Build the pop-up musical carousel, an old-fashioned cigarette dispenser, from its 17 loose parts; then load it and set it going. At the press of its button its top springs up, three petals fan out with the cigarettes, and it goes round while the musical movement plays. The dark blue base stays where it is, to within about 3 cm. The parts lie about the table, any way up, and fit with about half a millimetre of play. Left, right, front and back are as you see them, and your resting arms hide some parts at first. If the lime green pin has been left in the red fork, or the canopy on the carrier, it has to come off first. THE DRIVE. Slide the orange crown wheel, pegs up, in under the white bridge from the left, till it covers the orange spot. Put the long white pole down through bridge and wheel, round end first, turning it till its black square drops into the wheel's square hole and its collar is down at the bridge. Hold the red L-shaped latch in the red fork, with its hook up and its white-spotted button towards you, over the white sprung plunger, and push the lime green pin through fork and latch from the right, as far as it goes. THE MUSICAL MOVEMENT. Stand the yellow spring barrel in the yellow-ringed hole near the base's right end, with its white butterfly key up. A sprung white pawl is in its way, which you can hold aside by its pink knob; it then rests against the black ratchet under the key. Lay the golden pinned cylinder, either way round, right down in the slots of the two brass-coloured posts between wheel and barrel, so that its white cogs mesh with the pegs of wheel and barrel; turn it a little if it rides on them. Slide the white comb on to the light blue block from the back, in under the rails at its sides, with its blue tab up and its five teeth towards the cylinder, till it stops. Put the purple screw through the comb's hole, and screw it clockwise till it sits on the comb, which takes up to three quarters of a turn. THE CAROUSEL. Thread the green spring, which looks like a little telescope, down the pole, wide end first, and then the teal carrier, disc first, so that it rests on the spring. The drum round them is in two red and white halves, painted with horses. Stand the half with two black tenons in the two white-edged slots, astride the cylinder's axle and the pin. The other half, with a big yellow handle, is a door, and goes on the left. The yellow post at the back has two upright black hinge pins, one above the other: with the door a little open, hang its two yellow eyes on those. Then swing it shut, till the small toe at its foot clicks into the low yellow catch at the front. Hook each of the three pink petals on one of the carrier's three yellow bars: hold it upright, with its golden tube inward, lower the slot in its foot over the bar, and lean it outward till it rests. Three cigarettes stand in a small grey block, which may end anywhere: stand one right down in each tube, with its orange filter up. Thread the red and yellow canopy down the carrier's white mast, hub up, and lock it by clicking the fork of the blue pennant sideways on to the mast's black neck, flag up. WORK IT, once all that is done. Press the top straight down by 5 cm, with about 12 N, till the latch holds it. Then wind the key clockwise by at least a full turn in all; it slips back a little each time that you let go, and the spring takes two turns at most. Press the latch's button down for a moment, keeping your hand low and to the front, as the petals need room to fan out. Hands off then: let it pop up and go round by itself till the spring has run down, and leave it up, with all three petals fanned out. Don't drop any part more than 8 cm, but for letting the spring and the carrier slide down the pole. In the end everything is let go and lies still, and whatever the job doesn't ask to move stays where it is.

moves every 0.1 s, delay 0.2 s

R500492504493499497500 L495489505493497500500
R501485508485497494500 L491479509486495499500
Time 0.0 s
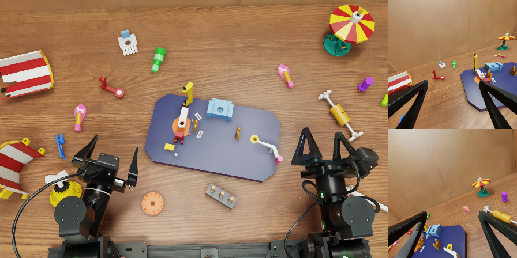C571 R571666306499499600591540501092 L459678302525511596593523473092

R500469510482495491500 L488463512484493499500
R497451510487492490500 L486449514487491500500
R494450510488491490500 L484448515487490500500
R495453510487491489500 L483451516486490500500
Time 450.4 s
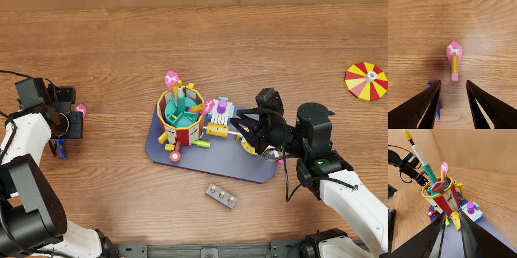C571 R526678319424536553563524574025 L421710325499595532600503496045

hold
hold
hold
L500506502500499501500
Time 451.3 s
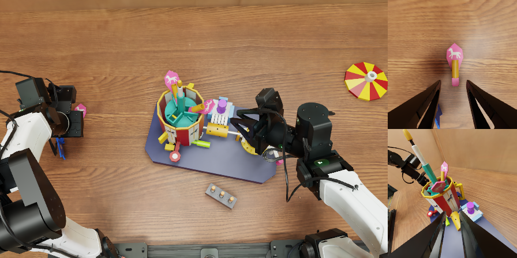C571 R526678319424536553563524574025 L420711328499594534600503496045

L504513495497498501500
L504512495497498501500
L504513495497499501500
L505512494496499501500
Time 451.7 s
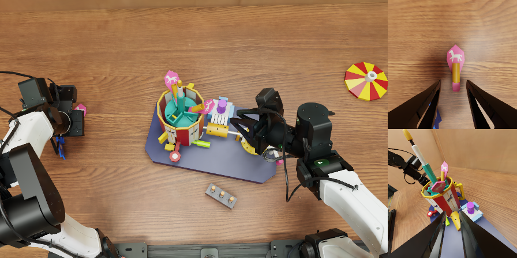C571 R526678319424536553563524574025 L420714329499594534600503497045

L505510493496499501500
L505508493496499501500
L505507493497499501500
L504507493497499501500
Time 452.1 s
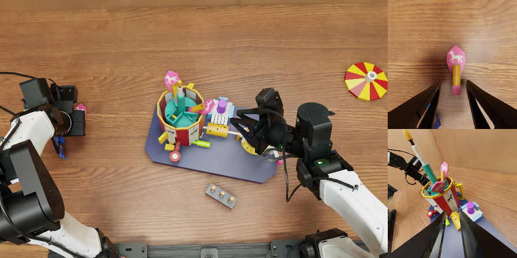C571 R526678319424536553563524574025 L420715329499594534600502497045

L504506493497499501500
L503505494497499501500
L502503496
L501502497
L500501497
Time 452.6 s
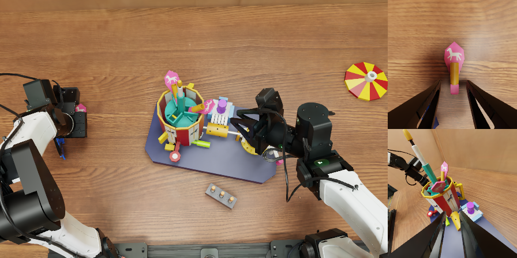C571 R526678319424536553563524574025 L421716328498595532600503497045

hold
hold
hold
L500500499500500500460
L500500500500500500460
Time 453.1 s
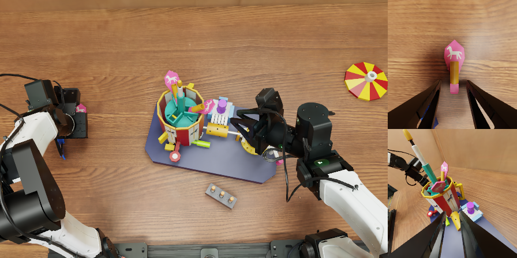C571 R526678319424536553563524574025 L421717327497595531600504498045

L500500500500500500477
L500499500500500500488
L500499500500501500487
L500499500500500500487
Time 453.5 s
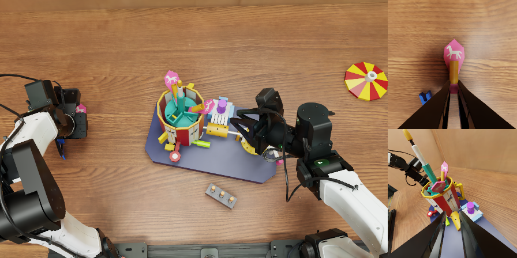C571 R526678319424536553563524574025 L421717327497595531600504498013

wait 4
R504500499493503502500 L500490501
R509499497486507503500 L500481501
R511494497483509505500 L501467501502502501490
R512484501486511506500 L500454504505503503490
R509483503490509506500 L498454511508503504490
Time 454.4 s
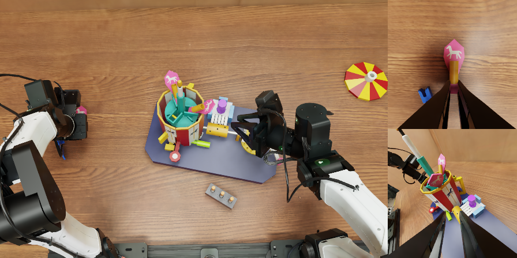C571 R527681317425544550565535567025 L422715323500597525600501498013

R509486502489509506500 L500451511513508507490
R510489501487510505500 L507452502514513509490
R509489501490509505500 L509459497512513509490
R509487502489510506500 L513464489511516509490
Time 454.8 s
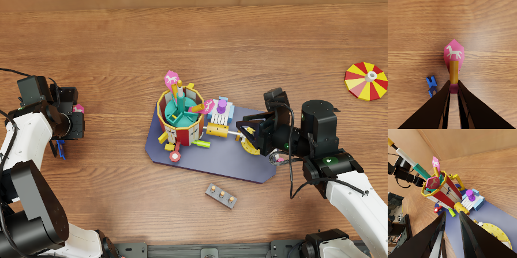C571 R530679316428549549569548555025 L423703323497595533600506493013

R511488500486511506500 L516469484510517509490
R509488501490509505500 L514476487507515508490
R509486501490509506500 L516474490509516509490
R510488500487511506500 L520476489510517510490
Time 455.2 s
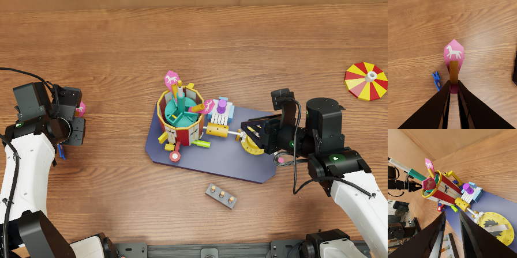C571 R533678315430553547571558540025 L428693318495590543597515480013

R511487499484512507500 L527475487511520512490
R511486499484513508500 L529472489512521512490
R512486499484513508500 L530476490512521512490
R511486498483513509500 L530479491511520512490
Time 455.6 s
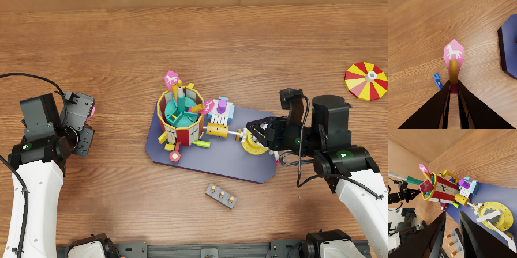C571 R536677314432558545571567520025 L436685314496584554589527464013

R511486498483513509500 L532481492511520513490
R510486498483513509500 L532481493512519513490
R510488498483514509500 L532482493512518513490
R510489498483514509500 L531481495513518512490
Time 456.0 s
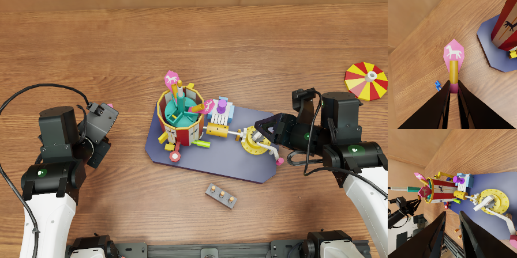C571 R540675312434563541568574495025 L447680310500577563575542449013

R510491498482514510500 L531481496513517512490
R510491498482514510500 L532482496513517512490
R510492498481514510500 L532483497513517512490
R509492498482514510500 L531483498514516513490
